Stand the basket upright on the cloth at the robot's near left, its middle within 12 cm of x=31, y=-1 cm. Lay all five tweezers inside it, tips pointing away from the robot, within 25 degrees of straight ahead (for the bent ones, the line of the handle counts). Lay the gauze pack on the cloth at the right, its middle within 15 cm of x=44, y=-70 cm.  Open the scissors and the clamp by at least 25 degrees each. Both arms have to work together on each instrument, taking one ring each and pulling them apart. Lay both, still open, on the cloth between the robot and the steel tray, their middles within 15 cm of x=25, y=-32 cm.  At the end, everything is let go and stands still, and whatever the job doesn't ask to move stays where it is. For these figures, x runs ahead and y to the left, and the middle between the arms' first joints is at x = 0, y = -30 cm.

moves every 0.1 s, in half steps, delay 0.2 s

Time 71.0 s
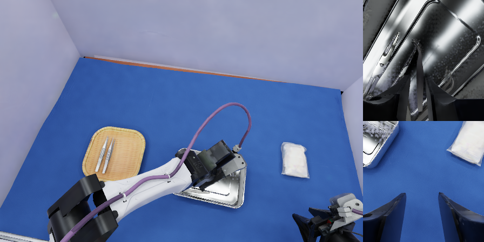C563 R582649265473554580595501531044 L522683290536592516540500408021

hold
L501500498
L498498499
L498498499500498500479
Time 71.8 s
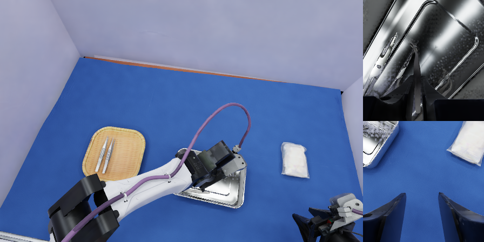C563 R582649265473554580595501531044 L523683289537592515540499408008

L496498502502500501492
L503498500502500504492
L510498498499500507492
L515498497498500509492
L522496495497500510492
L522496495497498513492
L518496494497498513492
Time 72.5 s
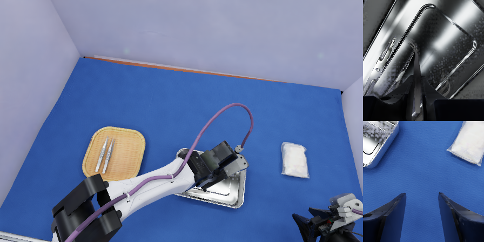C563 R582649265473554580595501531044 L525683289536592515540499408008

L510482495499498504492
L498468496501498498492
L493448499502498494492
L493428499504498495492
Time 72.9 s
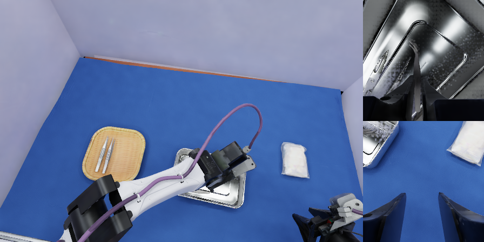C563 R582649265473554580595501531044 L528683289534593514540499408008

L496406502504498495492
L499384504505498494492
L506364508505498491492
L508354509506500490492
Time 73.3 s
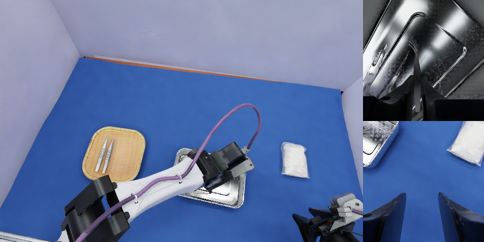C563 R582649265473554580595501531044 L526680287532594513540499408008

L505376507506500490492
L497408503505500494492
L492434501
L496446502
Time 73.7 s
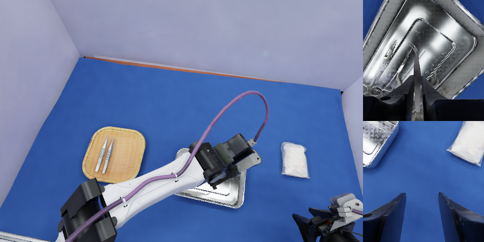C563 R582649265473554580595501531044 L528669288534593514540499408008

L502444504505500494492
L505442507505500491492
L506446508505500491492
L503458505507500492492
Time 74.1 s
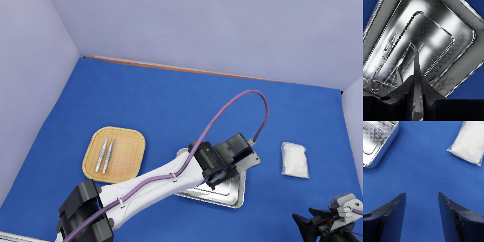C563 R582649265473554580595501531044 L527667288533593514540499408008

L502474504504500495492
L499496502
L497510500
L497514500
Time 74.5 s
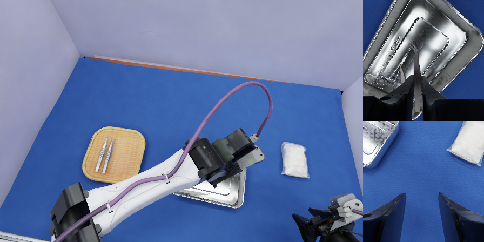C563 R582649265473554580595501531044 L528660289537591516540500408008

L497514500
L497514500
L497514500
L497514500
L498514499
L499514502
L500512500
L498512499
L500512500
L498512499
L500512500
L500512500
L500510500
L500508500
hold
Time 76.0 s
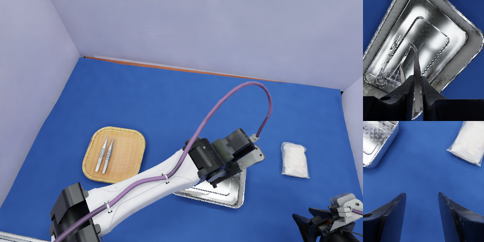C563 R582649265473554580595501531044 L528661288536592515540499408008

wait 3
L474476509500490500492
L445454518500480500492
L418456525500472500492
L403452530503466497492
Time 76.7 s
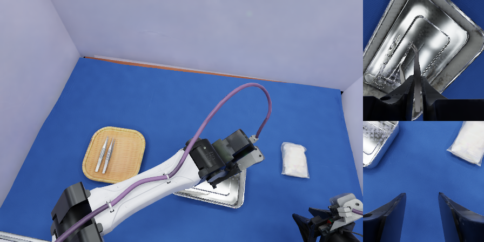C563 R582649265473554580595501531044 L525664288534593515542499409008

L398448536505462494492
L408454537508462491492
L418462538509462489492
L419470536508462491492
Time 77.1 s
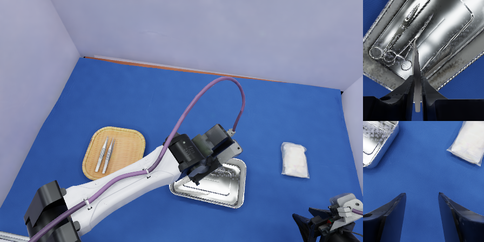C563 R582649265473554580595501531044 L511662292529594518554499416008

L418470538508462491492
L416470539509462489492
L415472538511462491492
L415474538509462492492
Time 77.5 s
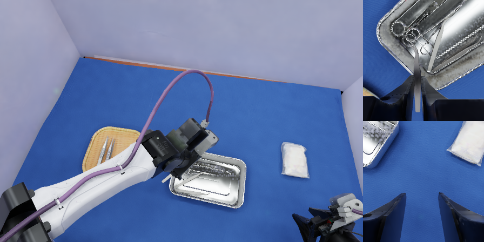C563 R582649265473554580595501531044 L496663296525594523569500428008

L418478538509464492492
L418482538509464492492
L415490535508464494492
L415490535510464495492
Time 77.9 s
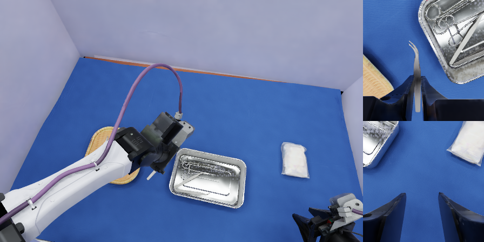C563 R582649265473554580595501531044 L484664300521594527579500438008

L416492536511464493492
L416494536511464493492
L416496536511464493492
L418496538510464495492
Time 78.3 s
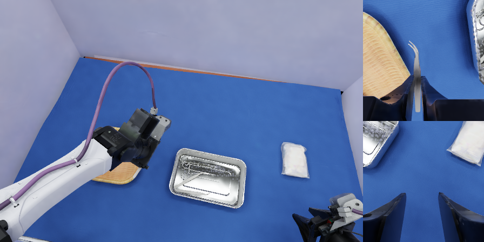C563 R582649265473554580595501531044 L470667304516594531588500452008

L418496538511464496492
L416498536511464496492
L415498535511464496492
L419496536511466496492
